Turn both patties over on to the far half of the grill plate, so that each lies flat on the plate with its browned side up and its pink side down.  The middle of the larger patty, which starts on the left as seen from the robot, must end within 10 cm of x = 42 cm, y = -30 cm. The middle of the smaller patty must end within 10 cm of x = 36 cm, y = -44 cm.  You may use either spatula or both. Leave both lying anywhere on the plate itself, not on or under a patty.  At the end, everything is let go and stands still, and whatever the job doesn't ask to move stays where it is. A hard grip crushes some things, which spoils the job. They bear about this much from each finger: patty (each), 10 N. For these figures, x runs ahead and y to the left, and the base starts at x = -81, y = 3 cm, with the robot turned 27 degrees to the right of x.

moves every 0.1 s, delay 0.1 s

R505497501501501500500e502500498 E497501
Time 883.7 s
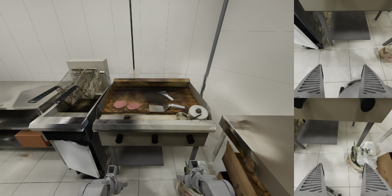C530 R566711355503585553600496501119e554610232 L453717347501588547600500498119e439609233 E500530

R519488503504503498500e507500493
R539475506507507496500e515500485
R555460507510510495500e523499478
R567445507513511494500e530496472
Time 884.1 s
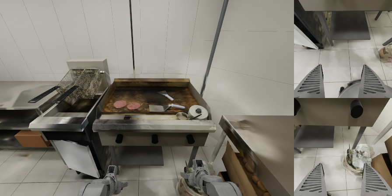C530 R576704356509581558600494494119e558609228 L453717347501588547600500498119e439609233 E500530

R570431504515512493500e534493466
R566420500516512493500e538489464
R555412496516511495500e540485463
R542409492515510496500e541481465
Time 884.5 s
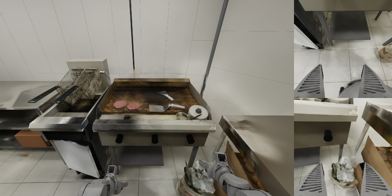C530 R602675358526566571596490474119e571606216 L453717347501588547600500498119e439609233 E500530

R526412488513508498500e540478467
R511419486511506500500e538475471
R498430483509504501500e535475475
R489443482506502502500e531476480
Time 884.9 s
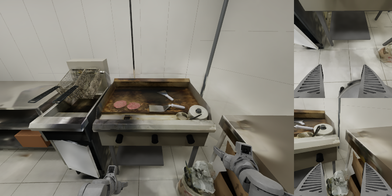C530 R611641353536553577592494461119e585598204 L453717347501588547600500498119e439609233 E500530

R485457483503501503500e525479485
R485470486e519484491
R489482491501500501500e512489494
R495492496e505495496
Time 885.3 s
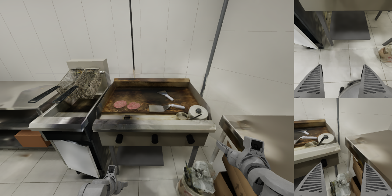C530 R606626348536550579591499459119e594591199 L453717347501588547600500498119e439609233 E500530

R499498499
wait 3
B505498506
B509496511
B514495516
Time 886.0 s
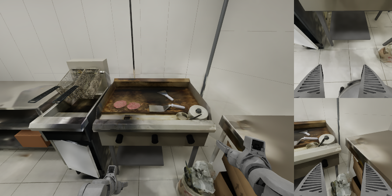C530 R606625347535550579591499459119e595590199 L453717347501588547600500498119e439609233 E500530

B518493519
B520492520
B520492520
B520492520
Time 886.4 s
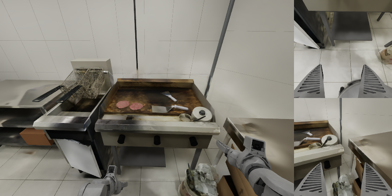C530 R606625347536550579591499459119e595590198 L453717347501588547600500498119e439609233 E500530

B520492520
B520492520
B521492520
B521491520
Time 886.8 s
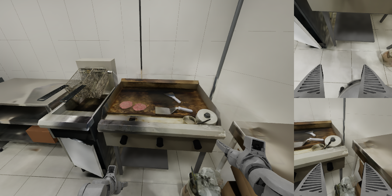C530 R606625347536550579591499459119e595590198 L453717347501588547600500498119e439609233 E500530

B521491520
B521491520
B521491520
B520492520
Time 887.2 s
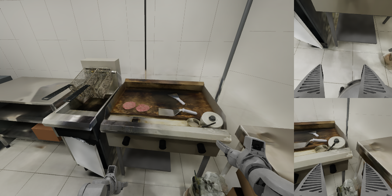C530 R606625347535550579591499459119e595590198 L453717347501588547600500498119e439609233 E500530

B520492520
B520492520
B520492520
B521491520
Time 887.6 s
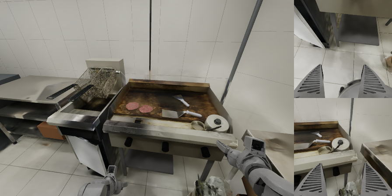C530 R606625347535550579591499459119e595590198 L453717347501588547600500498119e439609233 E500530

B521491521
B521491520
B520491520
B520491520
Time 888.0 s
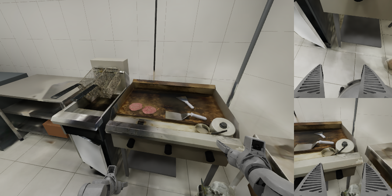C530 R606625347535550579591499459119e595590198 L453717347501588547600500498119e439609233 E500530

B520492520
B520492520
B520492520
B520491520
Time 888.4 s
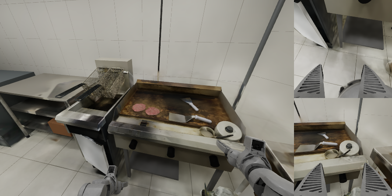C530 R606625347535550579591499459119e595590198 L453717347501588547600500498119e439609233 E500530

B520491520
B521491520
B521491521
B521491521
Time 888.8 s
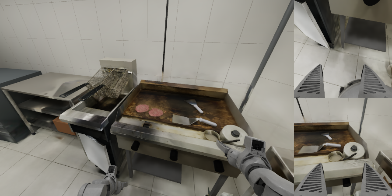C530 R606625347535550579591499459119e595590198 L453717347501588547600500498119e439609233 E500530

B520491521
B520491520
B520491520
B520492520
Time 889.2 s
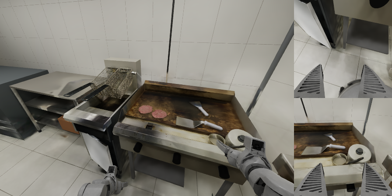C530 R606625347535550579591499459119e595590198 L453717347501588547600500498119e439609233 E500530

B520492520
B520492520
B520491520
B520491520
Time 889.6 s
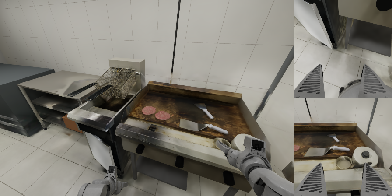C530 R606625347535550579591499459119e595590198 L453717347501588547600500498119e439609233 E500530

B520491520
B520491520
B520491520
B520491520
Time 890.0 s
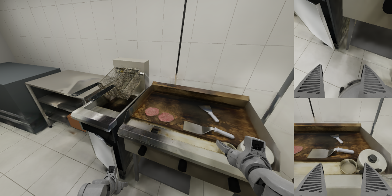C530 R606625347535550579591499459119e595590198 L453717347501588547600500498119e439609233 E500530

B520491520
B520492520
B521492520
B521492520
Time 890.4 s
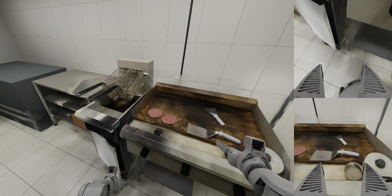C530 R606625347535550579591499459119e595590198 L453717347501588547600500498119e439609233 E500530

B521492520
B521493520
B521493520
B521493520
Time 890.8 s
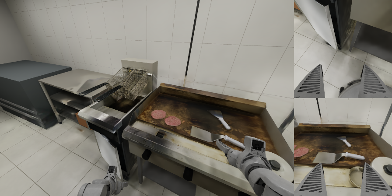C530 R606625347535550579591499459119e595590198 L453717347501588547600500498119e439609233 E500530

B521493521
B521493521
B521493520
B521494520
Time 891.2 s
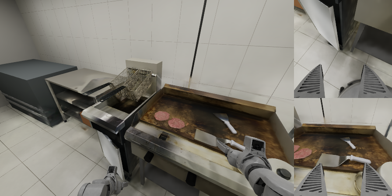C530 R606625347535550579591499459119e595590198 L453717347501588547600500498119e439609233 E500530

B521494520
B521494520
B521493520
B521493520
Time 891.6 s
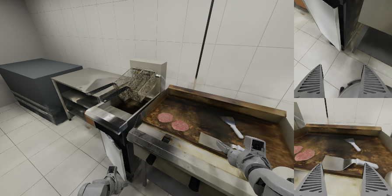C530 R606625347535550579591499459119e595590198 L453717347501588547600500498119e439609233 E500530

B521493520
B521493520
B521493520
B521493520
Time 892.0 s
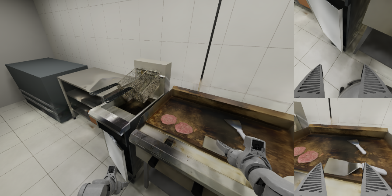C530 R606625347535550579591499459119e595590198 L453717347501588547600500498119e439609233 E500530

B521493520
B521494521
B521494520
B521494520
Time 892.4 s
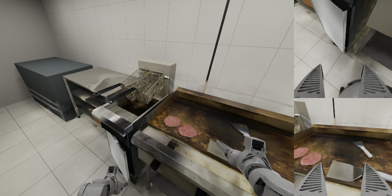C530 R606625347535550579591499459119e595590198 L453717347501588547600500498119e439609233 E500530

B517495515
B512496509
B508498504
B505499502
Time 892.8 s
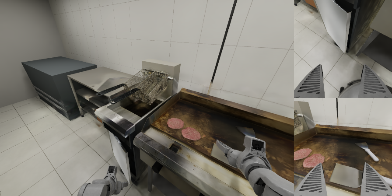C530 R606625347535550579591499459119e595590198 L453717347501588547600500498119e439609232 E500530

hold
hold
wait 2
R504500498500497500492
R508501496500494500492
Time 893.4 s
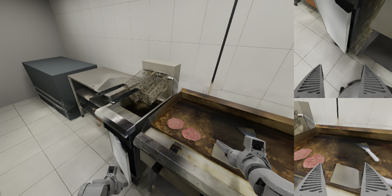C530 R606624347535550579592499460117e596589197 L453717347501588547600500498119e439609233 E500530

R517506490499487501488
R523509485499481501492e514455464
R528516478498479500487e513453467
R532518477497479499492
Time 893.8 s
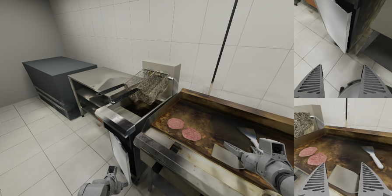C530 R612624345517549586598501480099e601577188 L453717347501588547600500498119e439609233 E500530

R535517478497478499487
R535516481498478499491
R536516483499478499487
R536514486500478499492
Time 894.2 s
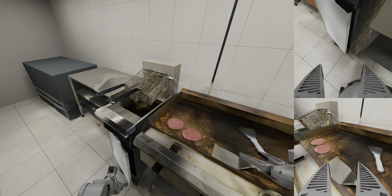C530 R624629337489550586599501512080e608566186 L453717347501588547600500498119e439609233 E500530

R537512489500478499500
R537510492500479499500
R531509495500482498500
R527506498501485498500
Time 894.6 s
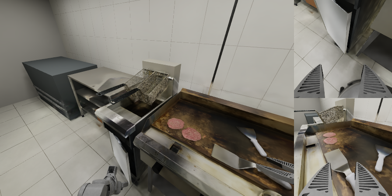C530 R636635331464551578591501541074e617568199 L453717347501588547600500498119e439609233 E500530

R519503500501490499500
R515500503502494499500
R507500503501496499500
R504499503e503498507
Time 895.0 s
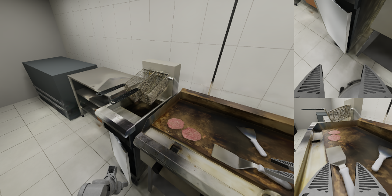C530 R643637330454551573585500553074e622571212 L453717347501588547600500498119e439609233 E500530

hold
hold
hold
hold
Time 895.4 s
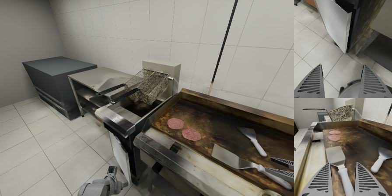C530 R643637330453551572584500554074e623572214 L453717347501588547600500498119e439609233 E500530

R498509503501501501500
R496516507503500502500
R496520511505500502500
R496520514505500502500
R496519512503500501500e495516520
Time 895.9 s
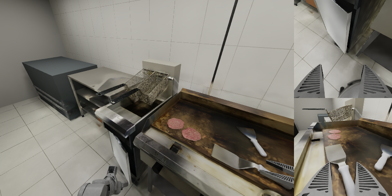C530 R641645332452548574584501554074e621577218 L453717347501588547600500498119e439609233 E500530

R498514510e497511517
R501507508
R500506505
R499504501501500500460
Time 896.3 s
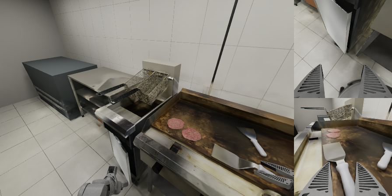C530 R641651335452546575584500554074e619582223 L453717347501588547600500498119e439609233 E500530

R499501500501500500460
R498501499500499500460
R499501499500499500460
R499502499500499500460
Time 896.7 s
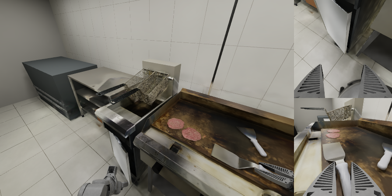C530 R641651335452545576585499553045e618583224 L453717347501588547600500498119e439609233 E500530

R499502499499500500460e503496499
R499492499e510483487
R499481498497500499490
R497463490496504497490
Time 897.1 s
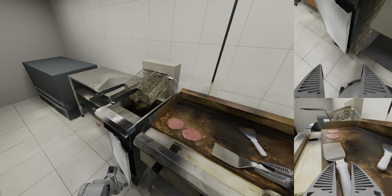C530 R640648336453545576585499553044e620579221 L453717347501588547600500498119e439609233 E500530

R493454482494509497490
R488474476493507499490e503453447
R484489465492512500490e488460438
R484495460494519500490
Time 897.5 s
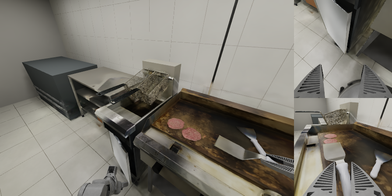C530 R640632334463549579590497544044e622562203 L453717347501588547600500498119e439609233 E500530

R483499458495522501490
R484498462496522501490
R485497469497522501490
R485495475497522501490
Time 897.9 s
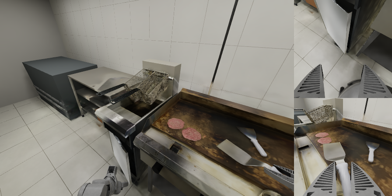C530 R634631321487553584599499516044e611550180 L453717347501588547600500498119e439609233 E500530

R483497479497522501490
R483497482497522501490
R484497487498522501490
R484497490498521501490
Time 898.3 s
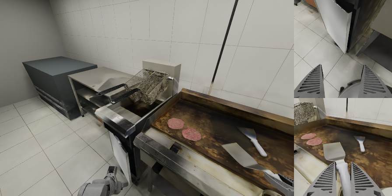C530 R628630314514556582599499485044e598544169 L453717347501588547600500498119e439609233 E500530

R485498495498520502490
R487498500499520502490
R489498503500516501490
R491498506500513501490
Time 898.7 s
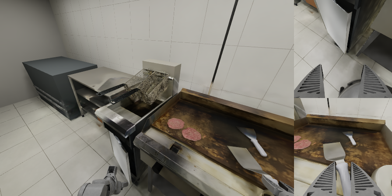C530 R623630310536559572590499457044e592550167 L453717347501588547600500498119e439609233 E500530

R494499506500509501490
R494499508501505501490
R497500505
R498500504
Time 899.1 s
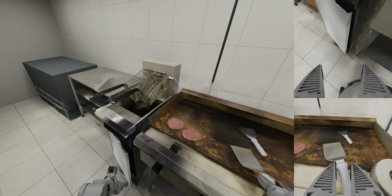C530 R622630311544560567584499446044e591559170 L453717347501588547600500498119e439609233 E500530

R499500502
hold
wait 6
R499506505500500498490
R498511509501499496490
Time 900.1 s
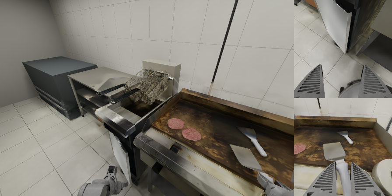C530 R621631312544560568584500446044e591561171 L453717347501588547600500498119e439609233 E500530

R498519517503499495490
R498526523505500495490e486537515
R500526524505500495490e481538515
R500524521505501496490
